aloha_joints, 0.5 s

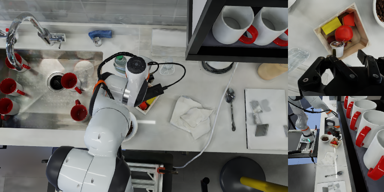R joints -2 0 -12 -146 -2 146 -39, 438 -109 110, -1 -1 -100, -45 89 -1, 57. Camera 158 -155 1413, 18 2 -98, 8 -100 0
[-0.035, 0.004, -0.205, -2.550, -0.031, 2.543, -0.689, 0.66]

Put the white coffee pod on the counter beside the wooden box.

[-0.047, 0.050, -0.210, -2.530, 0.011, 2.582, -0.758, 0.66]
